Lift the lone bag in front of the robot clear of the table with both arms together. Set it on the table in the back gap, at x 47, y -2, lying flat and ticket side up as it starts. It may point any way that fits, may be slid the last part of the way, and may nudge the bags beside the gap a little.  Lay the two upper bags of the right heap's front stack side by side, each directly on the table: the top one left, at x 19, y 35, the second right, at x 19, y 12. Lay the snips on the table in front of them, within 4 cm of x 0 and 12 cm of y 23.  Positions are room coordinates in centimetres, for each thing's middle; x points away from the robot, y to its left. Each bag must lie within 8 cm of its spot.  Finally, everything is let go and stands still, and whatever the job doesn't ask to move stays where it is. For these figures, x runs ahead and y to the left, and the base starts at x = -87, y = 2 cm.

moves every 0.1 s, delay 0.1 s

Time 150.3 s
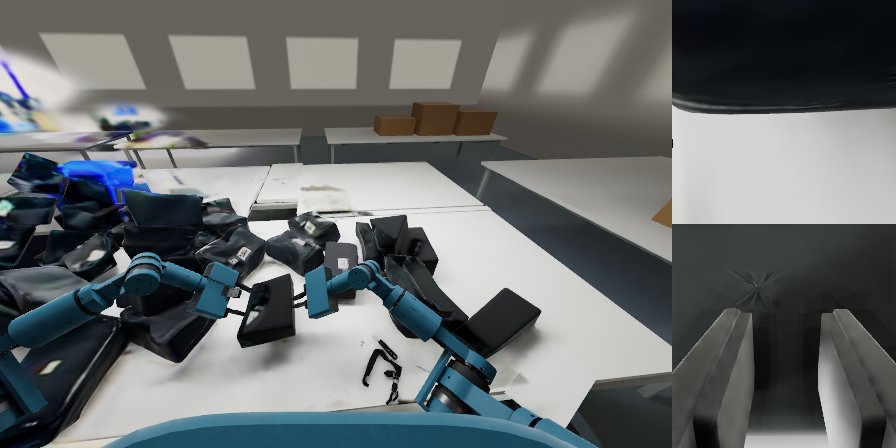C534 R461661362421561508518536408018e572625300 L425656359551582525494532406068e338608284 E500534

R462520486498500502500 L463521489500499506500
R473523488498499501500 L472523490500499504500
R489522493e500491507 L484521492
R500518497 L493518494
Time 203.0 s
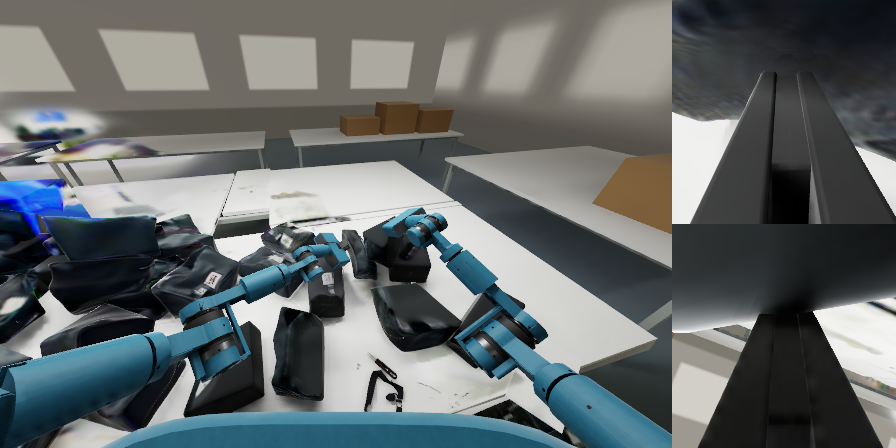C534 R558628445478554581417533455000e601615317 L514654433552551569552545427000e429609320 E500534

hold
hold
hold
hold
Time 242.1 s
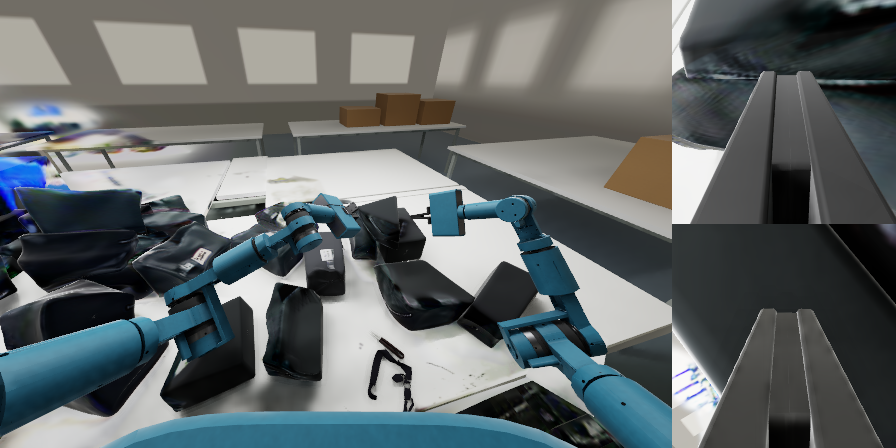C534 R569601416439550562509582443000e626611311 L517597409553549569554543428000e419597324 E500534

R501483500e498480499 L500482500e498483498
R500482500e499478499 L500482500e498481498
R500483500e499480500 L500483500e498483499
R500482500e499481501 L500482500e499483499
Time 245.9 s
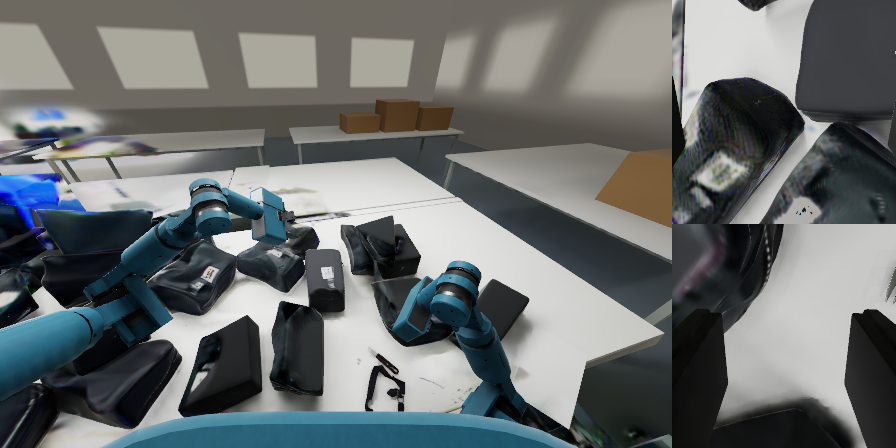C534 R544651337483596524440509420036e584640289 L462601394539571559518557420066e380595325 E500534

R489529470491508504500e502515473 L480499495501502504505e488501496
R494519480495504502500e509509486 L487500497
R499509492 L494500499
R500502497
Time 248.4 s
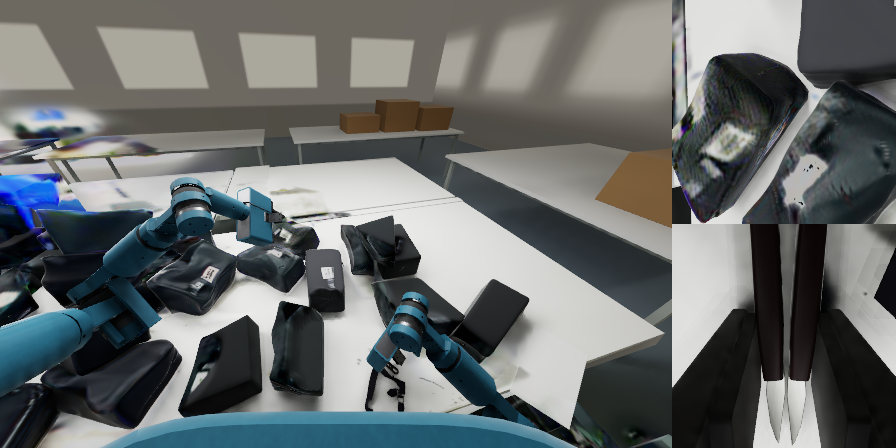C534 R533676331487599510434499425014e588645283 L456600393538571559515558420071e375595323 E500534

R500500500500500500487
R500494499
R499488498
R495478494500499500490
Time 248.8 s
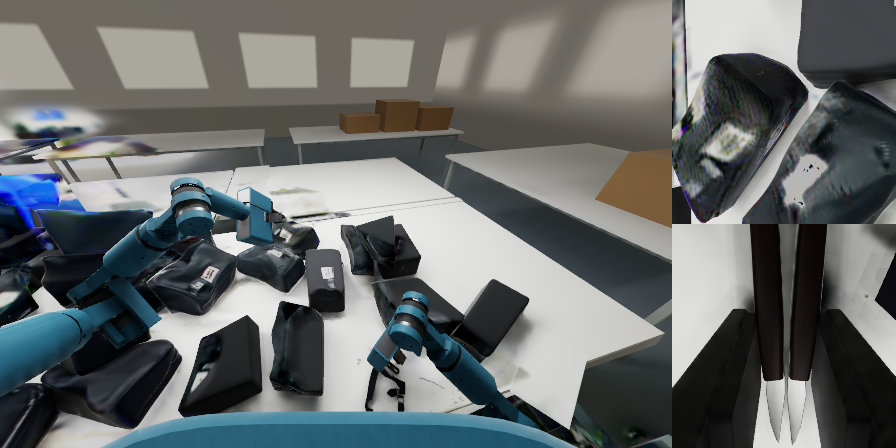C534 R533675331487599510434499425014e587644284 L456600393538571559515558420071e375595323 E500534

R492470490501497500490
R482469479502491501490e488490512
R474472469502486501490e486491509
R470474463502483501490
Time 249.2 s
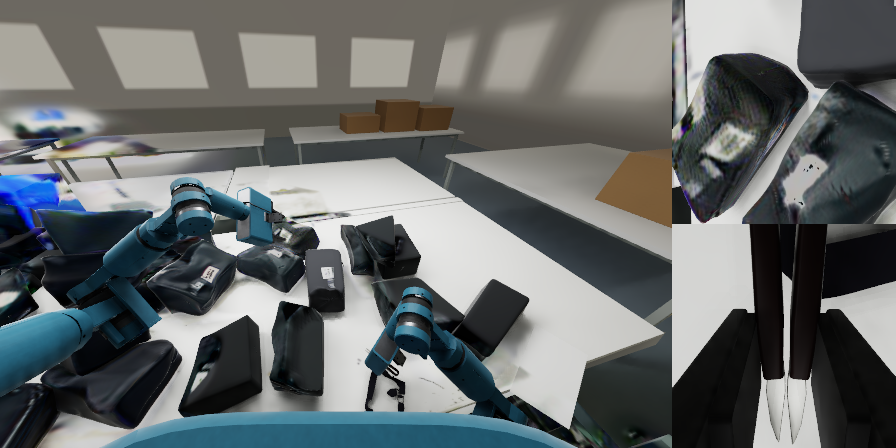C534 R527662322486598510444500417014e580641286 L456600393538571559515558420071e375595323 E500534

R466474459502482502490
R464478459502481502490
R463482461502480502490e479489505
R462492467502479502490e487489509
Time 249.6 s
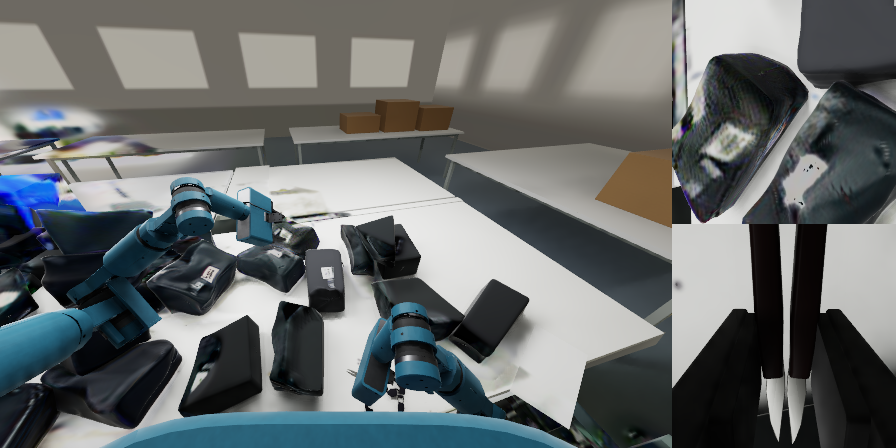C534 R512653304480598507469501405014e571638286 L456600393538571559515558420071e375595323 E500534

R462501473502478501490
R460513478502478501490
R458522482502478501490
R460528485501478500490e497489512
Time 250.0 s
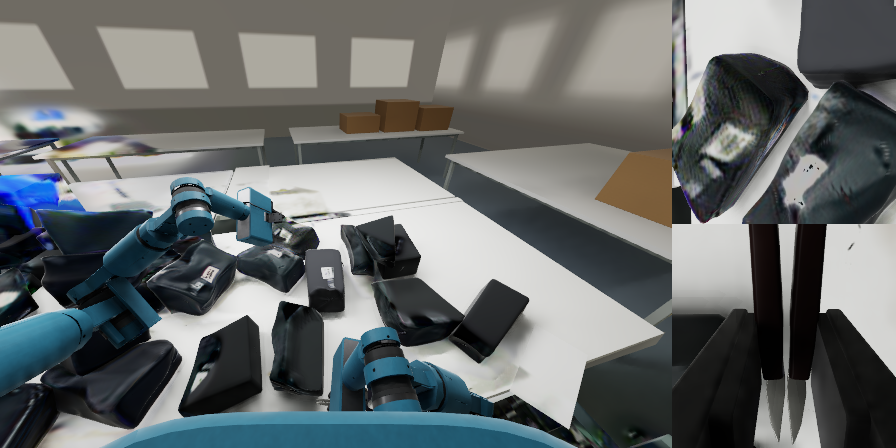C534 R494658294476597503502504400014e566635288 L456600393538571559515558420071e375595323 E500534

R459530487501478500490e494486514
R467528493501486499490
R474525494501493499490
R483519495500497500490
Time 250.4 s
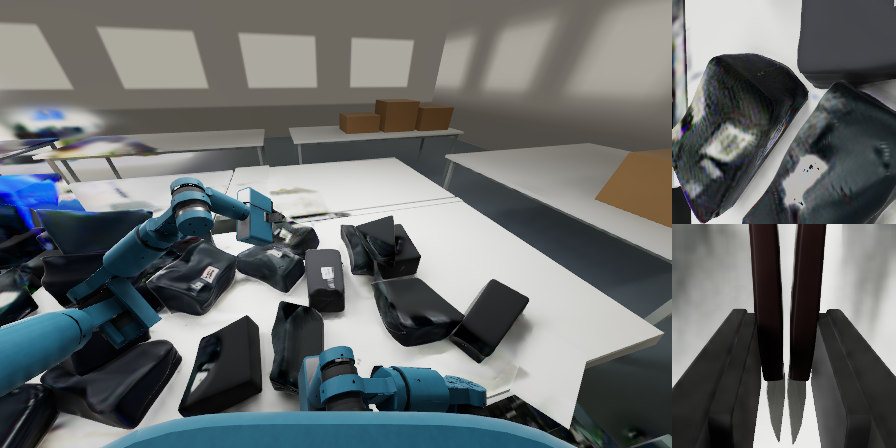C534 R479669290475597499525505403014e564632291 L456600393538571559515558420071e375595323 E500534

R491515497e500494507
R497509499e503492512
R501505502
R501503500
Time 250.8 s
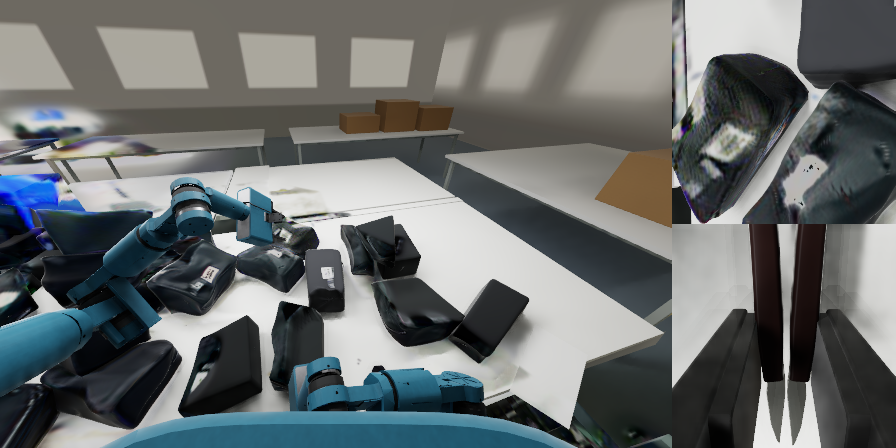C534 R476673289475597498526504403014e563631292 L456600393538571559515558420071e375595323 E500534

hold
hold
hold
hold
R500500500500500499514
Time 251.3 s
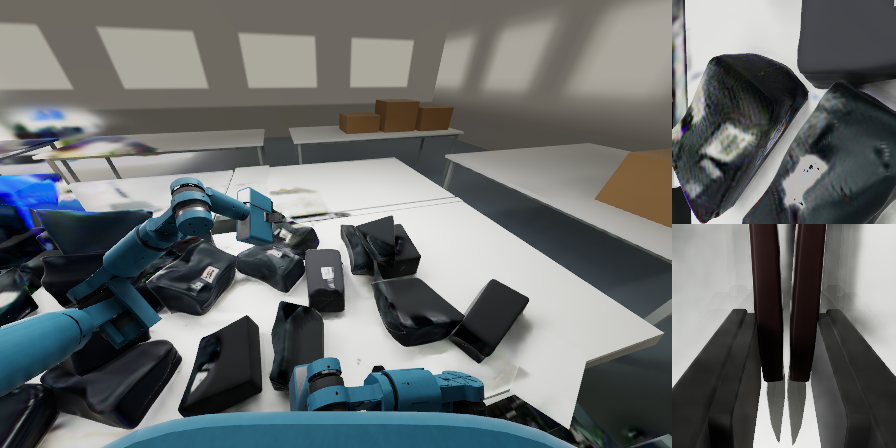C534 R477674289475597498526504403014e563630292 L456600393538571559515558420071e375595323 E500534

R500500500500500499514
R500500500500500500509
hold
hold
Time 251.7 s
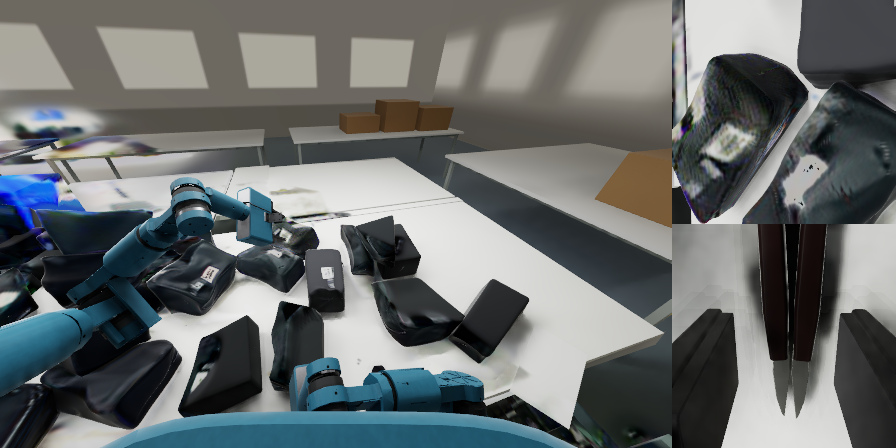C534 R477674289476597498526504403028e563630293 L456600393538571559515558420071e375595323 E500534

hold
R503494501
R506490502
R512478505500500500511
R519468508500500500511e509485521
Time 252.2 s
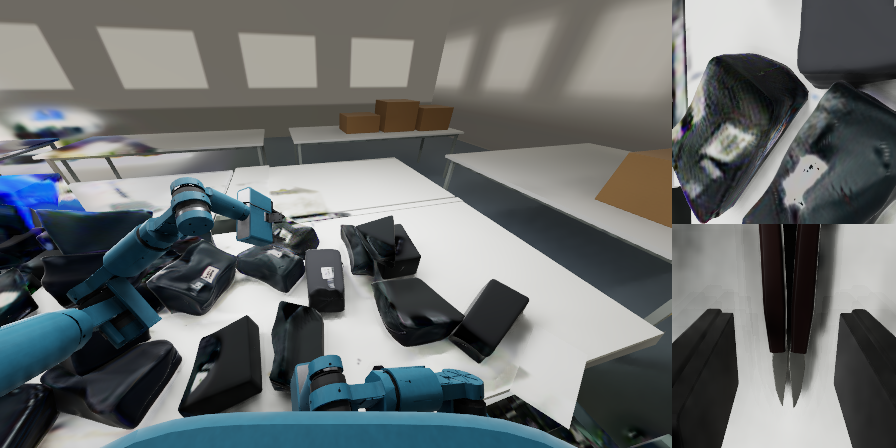C534 R480669290476597498526504403034e564629295 L456600393538571559515558420071e375595323 E500534

R520465509501500501513e511482525
R521465511501499500509
R515475507500499500507
R508484504
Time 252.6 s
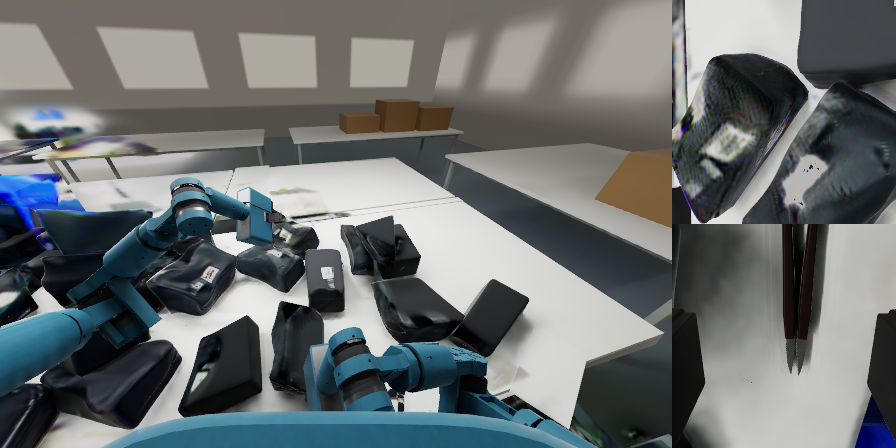C534 R487656293476597498526504404049e567623302 L456600393538571559515558420071e375595323 E500534

R504492502e504492509
R501498501e503493507
hold
hold
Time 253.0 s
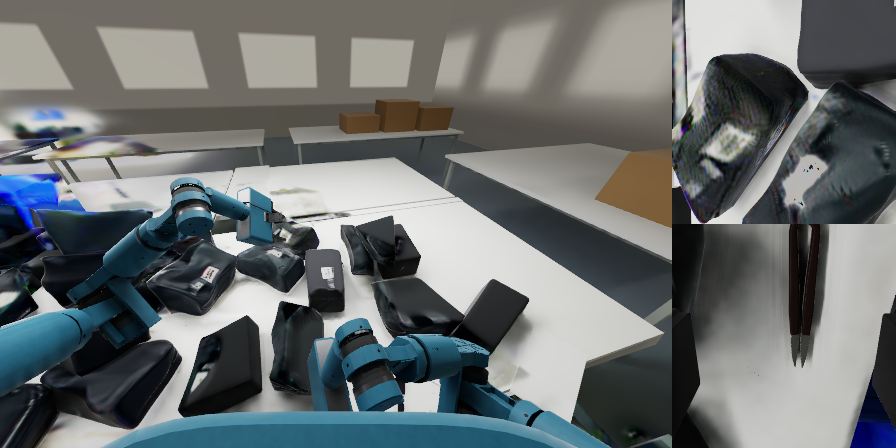C534 R489654293476597498526504404050e568621304 L456600393538571559515558420071e375595323 E500534

hold
hold
hold
hold
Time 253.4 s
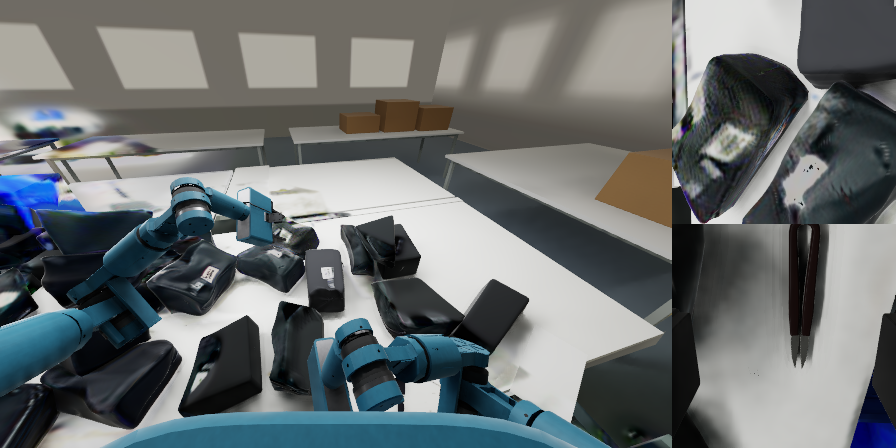C534 R489654293476597498526504404050e568621304 L456600393538571559515558420071e375595323 E500534

hold
hold
hold
hold
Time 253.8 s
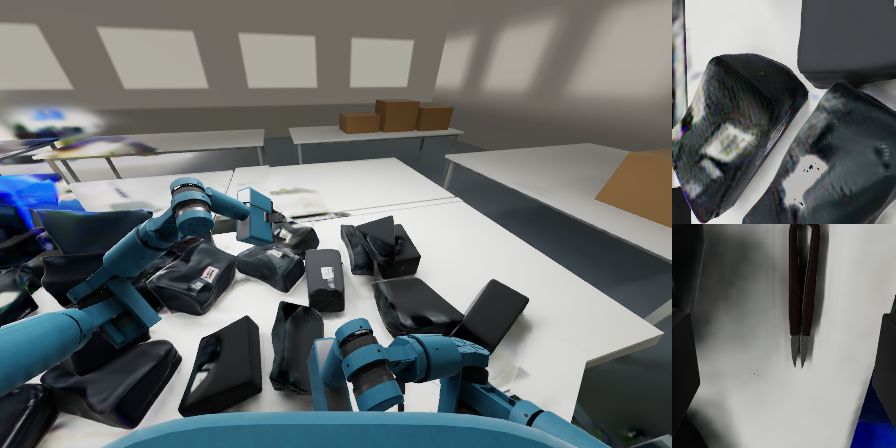C534 R489654293476597498526504404050e568621304 L456600393538571559515558420071e375595323 E500534

hold
hold
hold
hold
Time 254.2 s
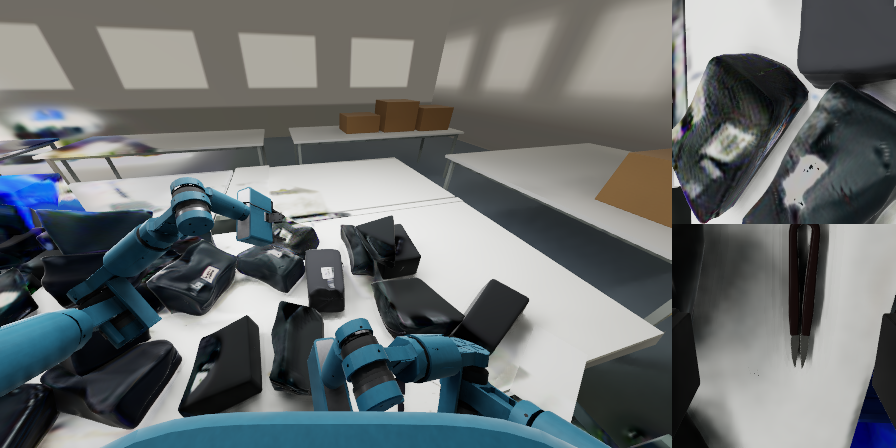C534 R489654293476597498526504404050e568621304 L456600393538571559515558420071e375595323 E500534

done
